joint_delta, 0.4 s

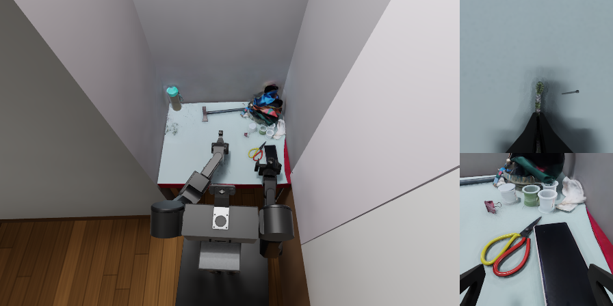R joints 5 4 -2 -106 -6 -1 31, 438 -230 84, 94 0 -35, -2 -100 -4, 99. L joints 30 3 -31 69 9 30 -67, 547 47 20, 51 -1 -86, -2 -100 0, 3. Camera -189 -35 1363, 46 2 -89, 4 -100 0

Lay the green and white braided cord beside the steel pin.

R500500500500500500500499 L512492484484529513511497
